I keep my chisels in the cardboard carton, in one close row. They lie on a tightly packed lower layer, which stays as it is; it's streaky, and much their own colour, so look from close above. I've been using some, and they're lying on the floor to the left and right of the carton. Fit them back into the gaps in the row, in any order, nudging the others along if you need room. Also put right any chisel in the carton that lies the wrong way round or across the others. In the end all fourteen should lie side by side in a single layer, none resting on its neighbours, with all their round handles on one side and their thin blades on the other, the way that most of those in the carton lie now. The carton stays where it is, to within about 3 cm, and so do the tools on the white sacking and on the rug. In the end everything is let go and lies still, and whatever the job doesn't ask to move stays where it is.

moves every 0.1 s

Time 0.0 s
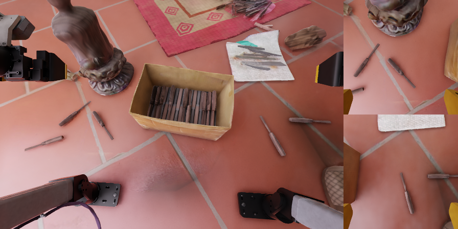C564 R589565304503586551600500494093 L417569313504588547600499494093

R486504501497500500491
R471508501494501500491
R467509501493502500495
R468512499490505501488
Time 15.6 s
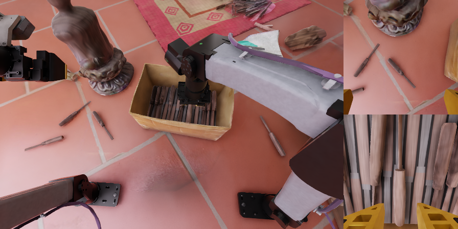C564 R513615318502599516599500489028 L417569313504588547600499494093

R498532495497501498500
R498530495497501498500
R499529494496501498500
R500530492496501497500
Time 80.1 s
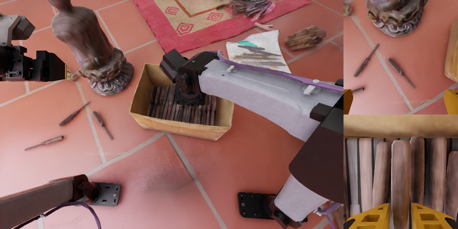C564 R512620325508593535599497485017 L417569313504588547600499494093

R499504502
R499504501
R500504499499500500491
R500504499499500499491
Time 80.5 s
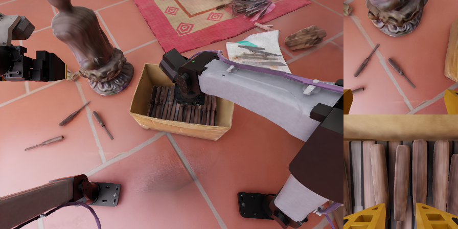C564 R511620326507593536599499485026 L417569313504588547600499494093

R501504499499500499494
R501504499
R501504499
R500504499
R500503499
R500503499
R501503499
R501503499
R500503499
R500502500
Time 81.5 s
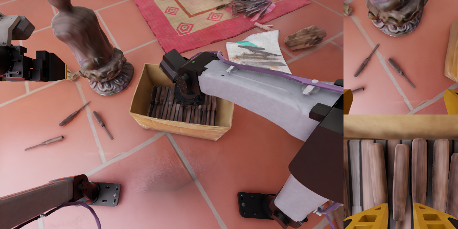C564 R511621326507593536599498485021 L417569313504588547600499494093

R500502500
hold
hold
R500493500 L500511500499496500494
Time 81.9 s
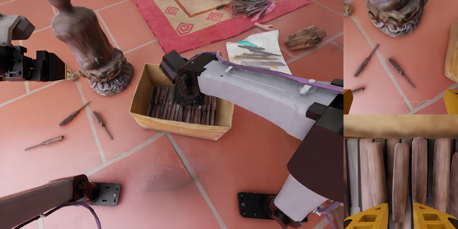C564 R511621326508593536599498485020 L417569313504588547600499494093

R500487500 L500523499498491500494
R504473497 L500533499498487500491
R506459494 L499533500500484501494
R506460494 L497519504503485502500
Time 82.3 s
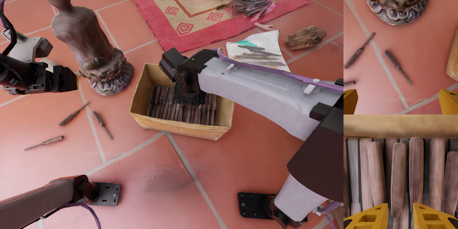C564 R512620325509593534599496485020 L419580311503592540600497501082

R510452490 L495515506505485503492
R514444486 L495515507505485503493
R516436484503501503500 L495521504503485502500
R519434481503501503504 L495522503502484502493
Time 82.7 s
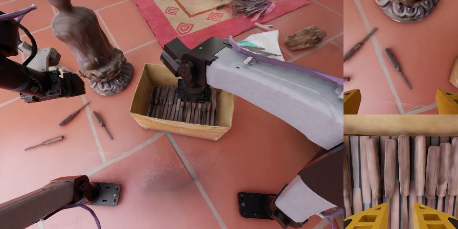C564 R514609322509594534599496485021 L419589311496592539599498514074

R523438477502500503500 L495523504503484502493
R526445473 L496522504503484502500
R529450470500500502505 L496522504503484502493
R531454468500500502505 L495522504503483502493
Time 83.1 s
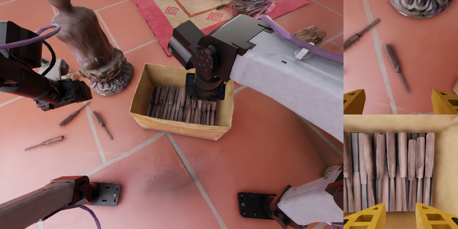C564 R520596315509593535599497485027 L419598311491593536596499527064

R533459467 L495523504503484502500
R536467463499500502505 L495524504503484502493
R538475460497500501505 L495525504503484502493
R538480460497499501500 L496525504502484502500
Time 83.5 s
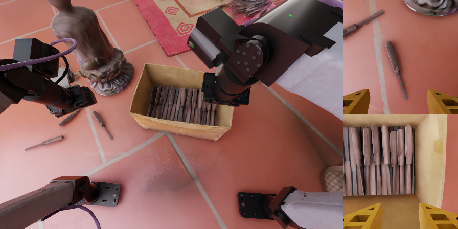C564 R529588306508593535599498483032 L419606310487593534592499539056

R537482460497499501506 L495526504501484502493
R537484459497499501506 L495528505501484502493
R535486461497499501500 L495529504500484502500
R526489470498498502500 L496522503500488502500
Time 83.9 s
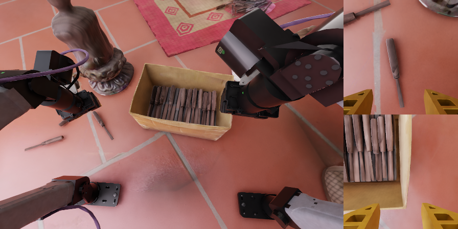C564 R539584297508594534598497483037 L420614310483594531587499550050

R522493473498498502506 L496517503501489503493
R519496476498498501506 L495516503501490503493
R519496476 L495517501500491503500
R518495478 L495516500499492503500
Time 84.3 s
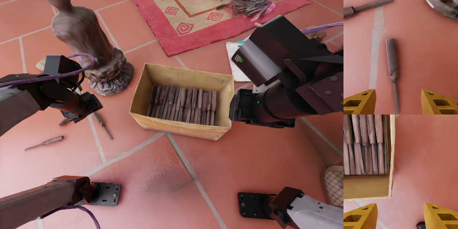C564 R544584292509594532598497483042 L420618311481594530583498556043

R516495481 L496513500499493503500
R514495483 L496512500499494503500
R512496484 L496512499499495503500
R511496484499499502500 L495512498499495503500
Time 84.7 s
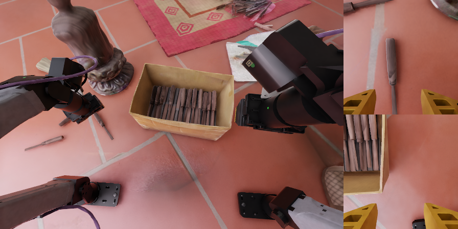C564 R546584289509594532598497483042 L420620312481594529580498559043

R511496484499499502500 L496512498499495503500
R511496485499499502500 L496511499498495503500
R509496487499499502500 L496509499498496503500
R507496488499498502500 L495507498498497503500
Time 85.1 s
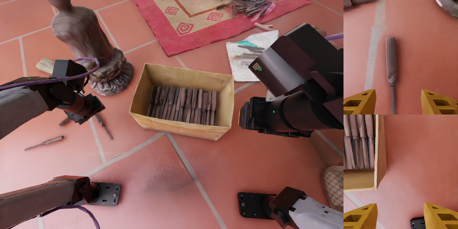C564 R548584287509594532598497483042 L420622312480594528579498562043

R506495490499498502500 L495505498499498503500
R505496490 L495505498499498503500
R505495491 L495505498499498503500
R505495491 L496504498499498503500
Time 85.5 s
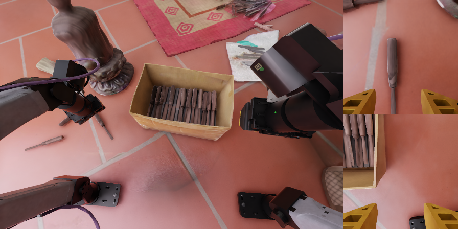C564 R549584286508595532599497483042 L419623312479594528578499562043

R505496492 L497503498
R503498495 L498502499
R501500497
hold
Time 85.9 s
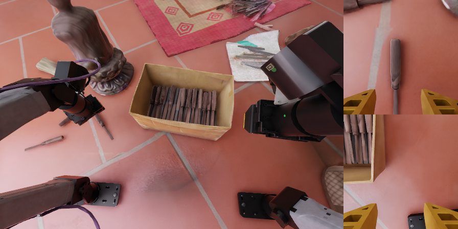C564 R550583285507595532599498484042 L418623311477593527577501563043

hold
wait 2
L499513498
L497523497
L497522497
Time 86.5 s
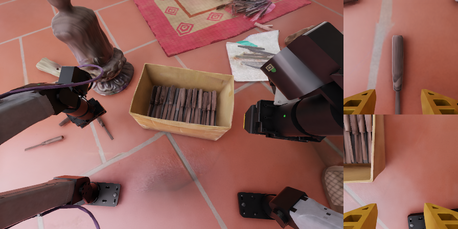C564 R550583284506595531599498484042 L418627310477594526577502563043

L498519502
L499515507503502500500
L499516506503502500500
L499515505
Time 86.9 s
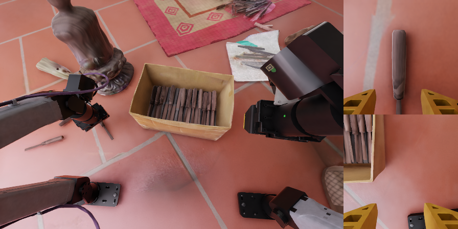C564 R550583284506595531599498484042 L418635309477594525577502563043

L499510505
L499508506
L498506505
L498506504
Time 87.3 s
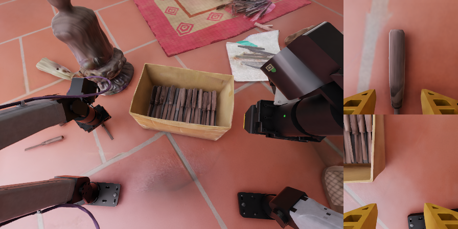C564 R550583284506595531599498484042 L418638309477594527577501563043

L498505503
L498506502
L498506502
L498504502
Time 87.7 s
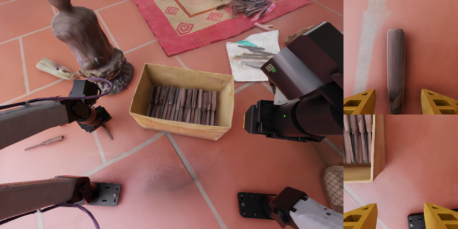C564 R550583284506595531599498484042 L418640310477593527577501563043

L498501502
L498500502
L498500501
hold
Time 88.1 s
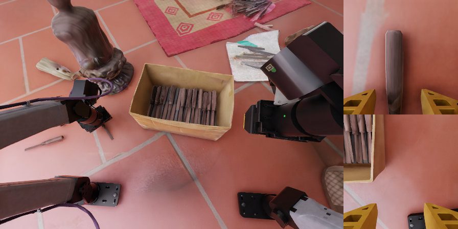C564 R550583284506595531599498484042 L418640310477593528578501563043

hold
hold
hold
L501500500500500499460
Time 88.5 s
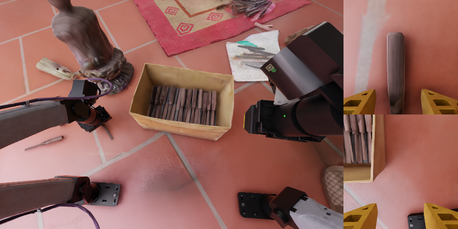C564 R550583284506595531599498484042 L418640310477593527578501562033

L501500500500500499460
L501500500500500499478
L501500500500500499484
L501500500500500499484
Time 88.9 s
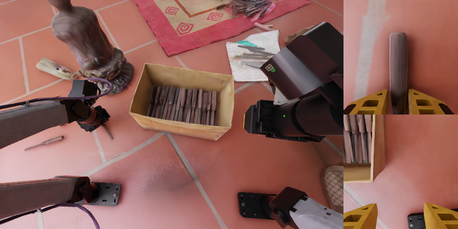C564 R550583284507595531599498484042 L418640310477593527578501562016

L501500500500500499484
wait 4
L503482500
L505464501500502499490
L517444505501506500490
L528429509503510501490
L539427507502514501490
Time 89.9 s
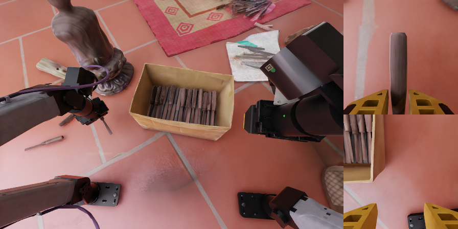C564 R550583284507595531599498484042 L423626314480593532583498556016

L541432501500514502490
L539436496498513503490
L539436495499512503490
L538437496499511504490
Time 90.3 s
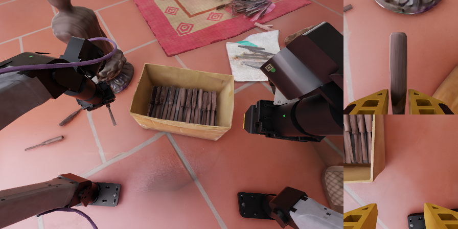C564 R550583284507595531599498484042 L439606317488592537592496539016

L538441498499511504490
L541450499498511506490
L544455500498512506490
L541465500499510506490
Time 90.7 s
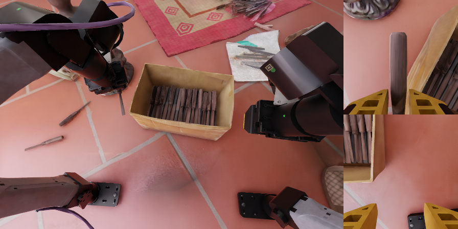C564 R550583284507595531599498484042 L457590320495592539597496522016

L535474500500508506490
L531480500500506506490
L519485500501503505490
L522487503502504505490
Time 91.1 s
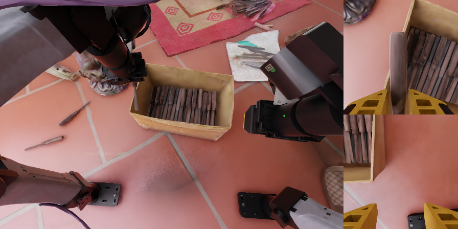C564 R550583284507595531599498484042 L469585321497592539599498512016

L526488504503504504490
L535488508504506504490
L528491505503505503490
L527495505503504503490
